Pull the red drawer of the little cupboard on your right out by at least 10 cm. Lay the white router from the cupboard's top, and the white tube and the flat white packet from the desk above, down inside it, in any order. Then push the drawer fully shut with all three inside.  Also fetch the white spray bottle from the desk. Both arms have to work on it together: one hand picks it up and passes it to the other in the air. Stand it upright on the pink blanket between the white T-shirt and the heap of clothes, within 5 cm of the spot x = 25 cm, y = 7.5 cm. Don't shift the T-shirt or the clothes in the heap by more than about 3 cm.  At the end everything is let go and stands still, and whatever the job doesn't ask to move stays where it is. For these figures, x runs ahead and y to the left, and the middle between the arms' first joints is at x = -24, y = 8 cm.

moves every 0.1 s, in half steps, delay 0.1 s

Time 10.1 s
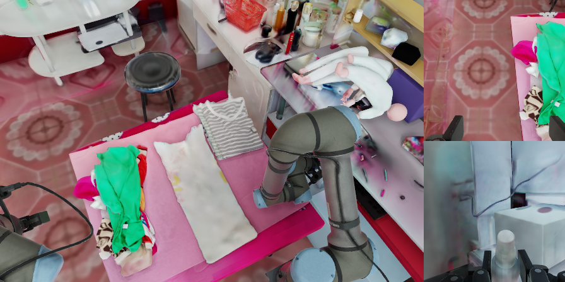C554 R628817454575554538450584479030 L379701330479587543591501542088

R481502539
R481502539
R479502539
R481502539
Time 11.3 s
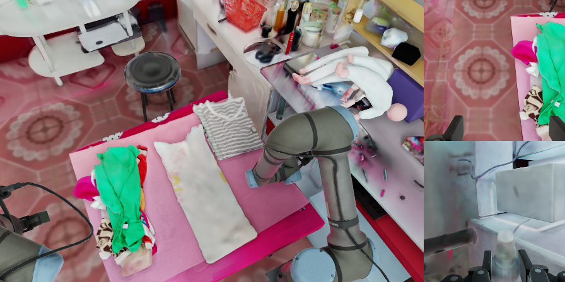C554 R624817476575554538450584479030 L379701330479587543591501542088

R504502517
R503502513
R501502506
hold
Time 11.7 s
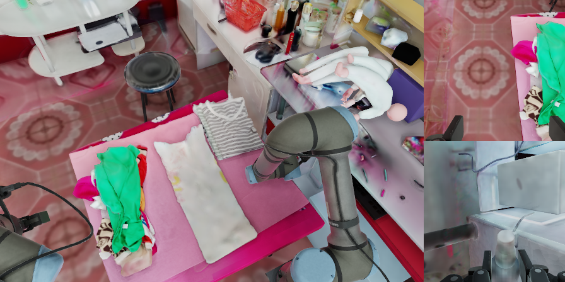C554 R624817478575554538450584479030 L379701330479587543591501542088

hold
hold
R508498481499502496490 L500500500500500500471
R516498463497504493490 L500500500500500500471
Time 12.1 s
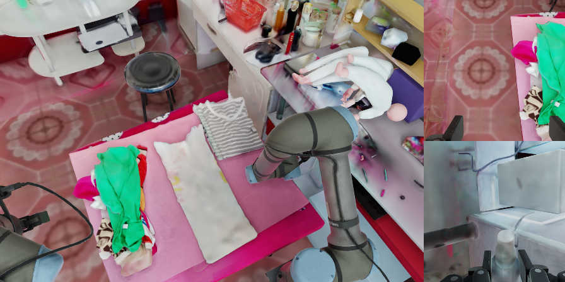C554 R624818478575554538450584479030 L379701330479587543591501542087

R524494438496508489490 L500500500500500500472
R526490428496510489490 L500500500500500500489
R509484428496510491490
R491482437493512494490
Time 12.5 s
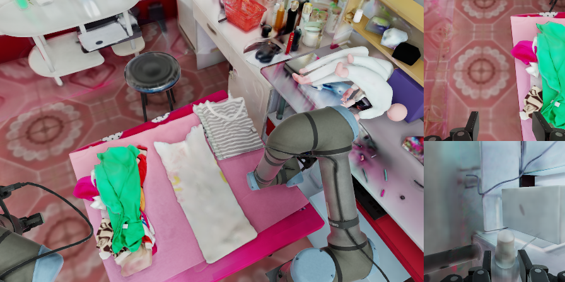C554 R628816464581550531455587478030 L379701330479587543591501542059

R461478451490510498490
R448476458486510499490
R436476464478506497490
R434478465470504496490
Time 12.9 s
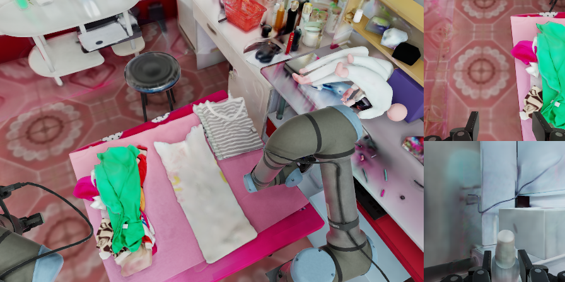C554 R620813456583551522455585473030 L379701330479587543591501542059

R437478470458494495490
R440480475449486497490
R447480479439472499490 L521514525502512498500
R451480481436466501490 L543528548507524497500
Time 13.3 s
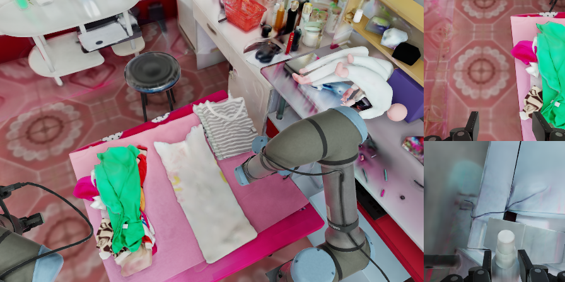C554 R609810451583554512460573445030 L379701331479587544591501541059

R453476480445462500490 L574548583511542494500
R450474477455464499490 L587556598514550493500
R442466473470466498490 L599564611516556493500
R436458472478468499490 L597564609516556493500
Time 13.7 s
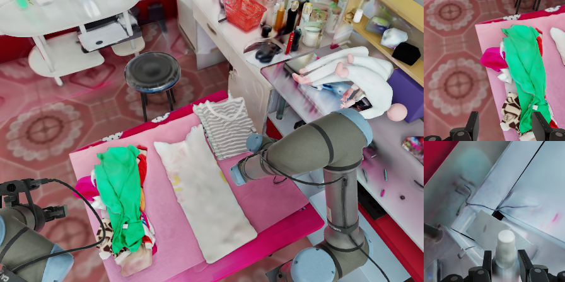C554 R599805446581557515479550416030 L396712350500583556600495507059

R431446471490470500490 L597564609516556493500
R427436470494470501490 L597564609514556493500
R421430469495466497490 L599564609514554493500
R420428471493462496490 L598564607514554493500
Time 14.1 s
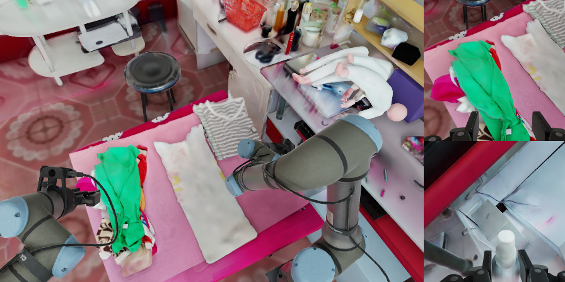C554 R585793440577558528497546411030 L414724370524577559596492472059

R416428472490452492490 L600564607516556493500
R414428473486446489490 L598564607516556493500
R407430476483438482490 L598564607516556493500
R405432478482434480490 L598562607516554493500
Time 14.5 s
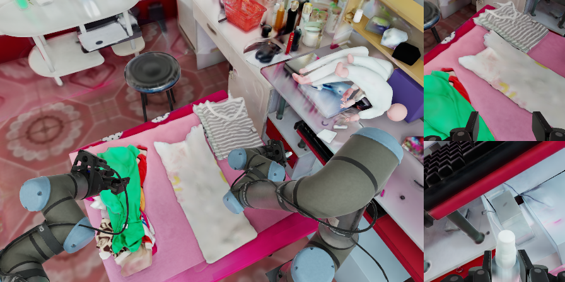C554 R571782436570556545527538411030 L430734388545571555582492443059

R401444485486428479490 L598562605516554493500
R398454488490424479490 L598560605514554493500
R395468496496422481490 L598562599514554493500
R394474500498420479490 L601562593512552492500
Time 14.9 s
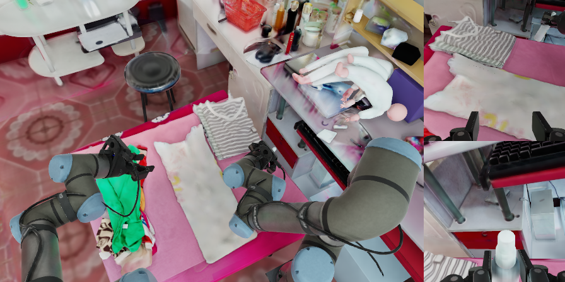C554 R550773434545551573574525437030 L450747409567563540554496416059

R393480504500418480490 L601564583512548492500
R393484504500416480490 L602562577510548492500
R393486504500418480490 L605564565508544491500
R391486503498418479490 L606562559506542491500
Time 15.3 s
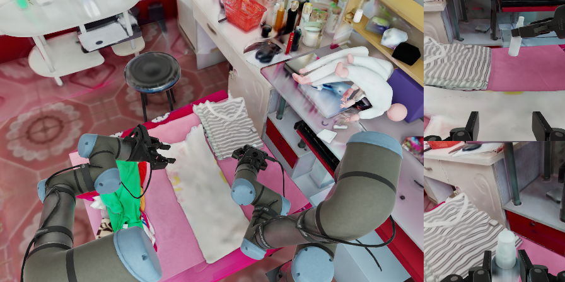C554 R533770435513548587596515477030 L467757421578557523529499404059

R389484503499416477490 L608562550502540490500
R393484504500418480490 L607562545502538490500
R413486504501432484490 L608562539502538490500
R434490502501448488490 L609564538502536490500
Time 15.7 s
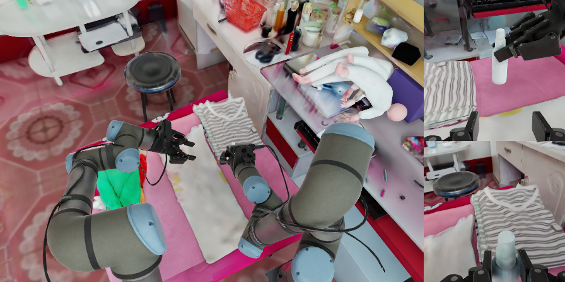C554 R513767435475549583596502528030 L486768430585552504505499400059

R467494501499474494490 L590552529500530492500
R485496501500490498490 L569542523499522494500
L534520511500512498500
L515510505
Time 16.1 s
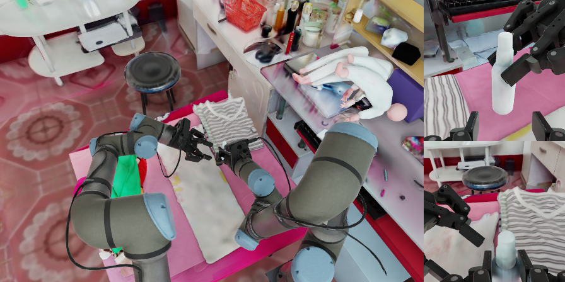C554 R509767435467550580592500538030 L500776435587549490489500401059

hold
hold
hold
L515504499
L529508498
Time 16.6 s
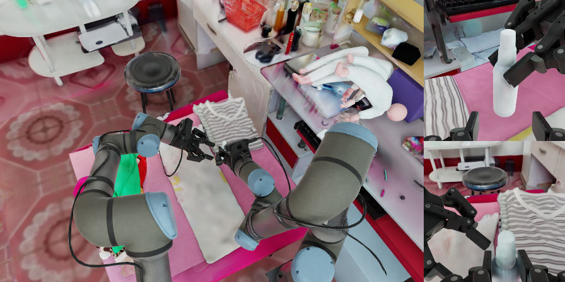C554 R509767435467550580592500538030 L500776435587549490489500401059

L552514495
L561520491
L557518492
L542516493
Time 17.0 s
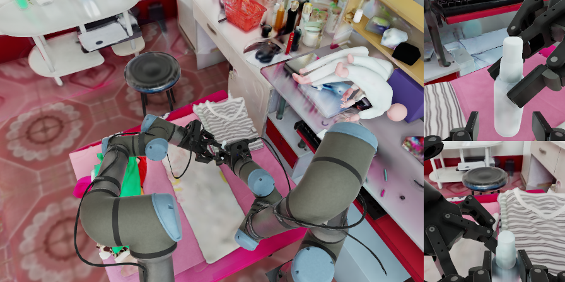C554 R509767435467550580592500538030 L511779434587549490489500401059

L521508496
L509506496
hold
hold
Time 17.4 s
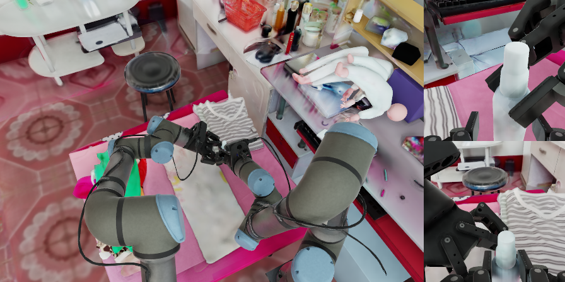C554 R509767435467550580592500538030 L513779433587549490489500401059

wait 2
L500502500498500498460
L500502500500500498460
L500500500500500500460
L500498502500500500460
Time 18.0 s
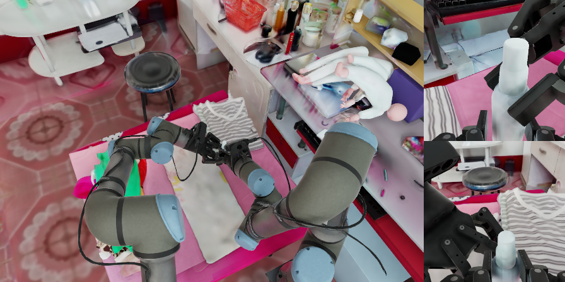C554 R509767435467550580592500538030 L513780433587548490489500401032

L500498500500500500469
L502498502500500500469
L502498500500500500469
hold
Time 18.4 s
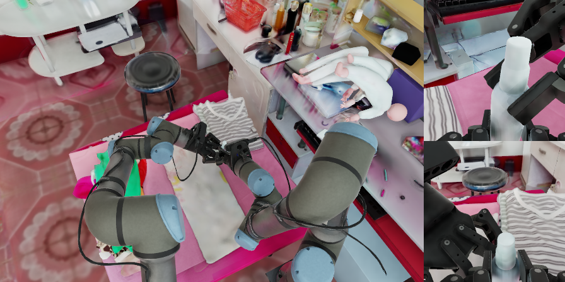C554 R509767435467550580592500538030 L513780433587549490489500401032

hold
hold
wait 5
R500502498500500500518
R501500496500500500518
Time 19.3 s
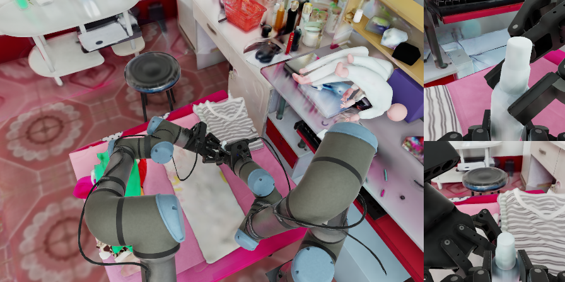C554 R509766435467550580592500538030 L513780433587548490489499401031

R508492481500500500518
R515482466500500498511
R530470455498506498500
R540466455498510500500
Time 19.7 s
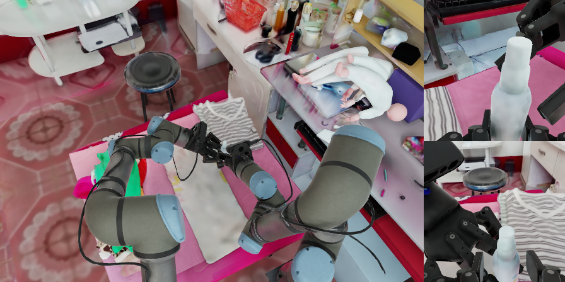C554 R512763429469550581593499537048 L513779433587548490489500401031

R575478494496534501500 L471500482502510500490
R604494530492554498500 L446498464502522500490
R615510563490570500500 L411494440502536500490
R608512570487570501500 L395492428500544500490
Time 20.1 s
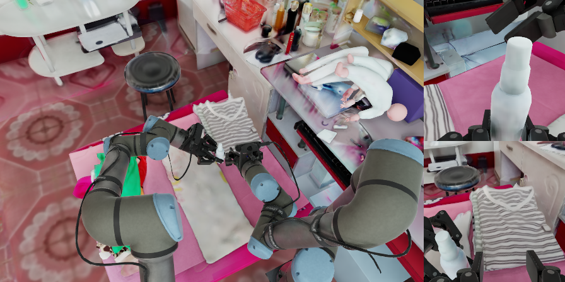C554 R527761433492554584600500509048 L505779428585549480477500403031

R589528580487570505500 L384500420498556500490
R578534586485572505500 L388506421498564500490
R562548593484572509500 L396512423500574500490
R555550596484572509500 L397516425500580500490
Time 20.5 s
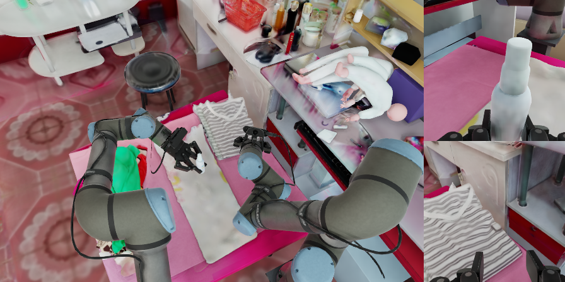C554 R543768451530563572591503459048 L482779411567549444436500423031

R549554596485570511500 L399518427500586498490
R549552596483570511500 L401520428498586500490
R549552596483570511500 L401520428498588500490
R549554594483570511500 L400520430500588500490
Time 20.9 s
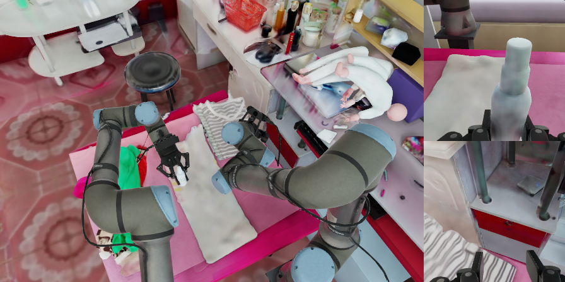C554 R552778469552572546564502423048 L464782398528549417405500469031

R539546576488558508500 L413526440500578500490
R533536558490544508500 L423532447500568500490
R517518528493522503500 L450548465500546500490
R508508512498510502500 L466560476500530500490
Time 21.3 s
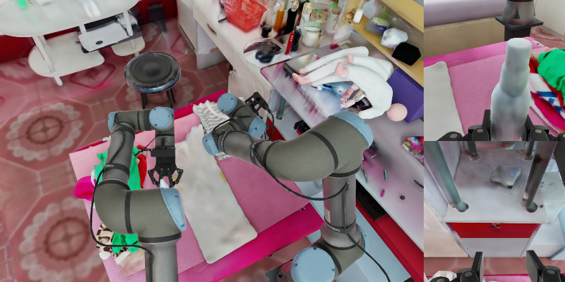C554 R557783478558577528543500410048 L452787390495549413400500506031

L488572491500512500490
L495578493
L501562496
L501542496
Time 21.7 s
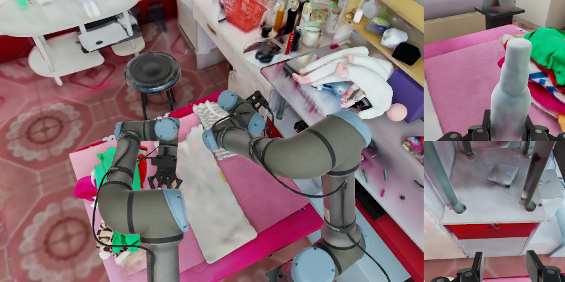C554 R557783478558576527543500410048 L450800389490549414401500511031

L500522498
L500518498
L500510498
L500506498
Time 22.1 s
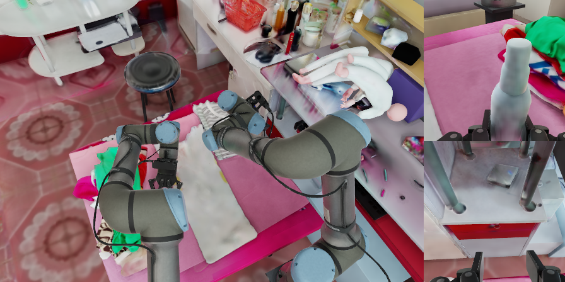C554 R557783478558576527543500410048 L450802389490549414401500511031

L500504498
L500504498
L500504498
hold
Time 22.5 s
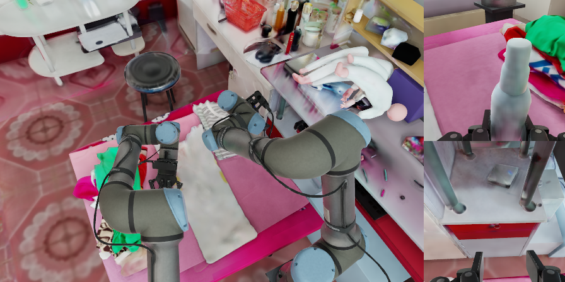C554 R557783478558576527543500410048 L450803389490549413401500511031

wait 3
R516526510497500503489 L500500500498500500524
R533550517494498507489 L500500502500500500524
R557586529493500513489 L501492515500500500524
R566600535492500517500 L502484527500500500516
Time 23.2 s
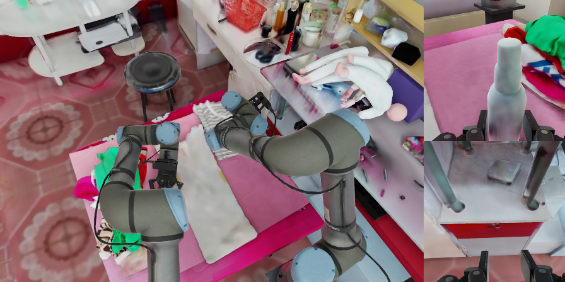C554 R563794482554580525543500410036 L450802390490549413401500511054

R568610537492500517500 L505472542
R562606534493500515500 L506470548
R553602528494500509500 L505438542506496499500
R548600525496500507500 L504414528510492500500
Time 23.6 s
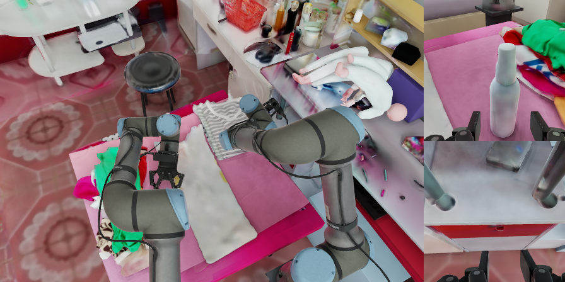C554 R573811487547585522543499410036 L451797397491549413401501511055

R541596521 L503382513515488499500
R539594521 L500370510516486499500
R530570515 L495366505518482500500
R524548511 L491372502518480502500
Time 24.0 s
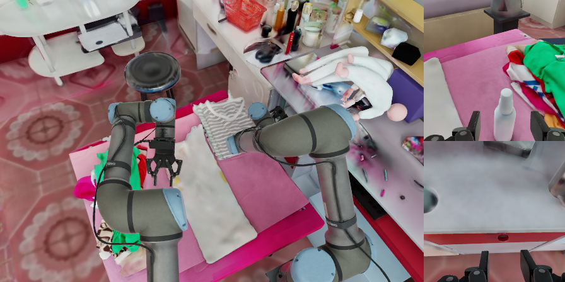C554 R580828490546586522543499410036 L451775399498557418400500503055

R520530510 L470396489516466501500
R520530510 L451418479516454503500
R516524510 L429440470516440503500
R513518507 L423448467515436505500
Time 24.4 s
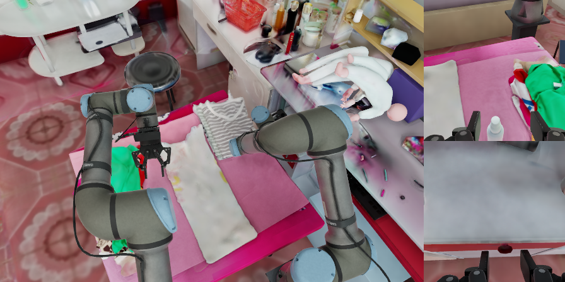C554 R584834492546586522543499410036 L442758395521566428404500471055

R507508506 L431462471514444503500
R503502503 L446470476509456504500
L473484490506478501500
L489492496502492500500
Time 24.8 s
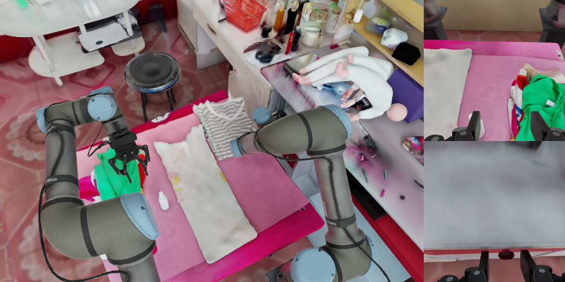C554 R584834492546586522543500410036 L433754392536570439414500449055

hold
hold
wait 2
R500500498498500502500
hold
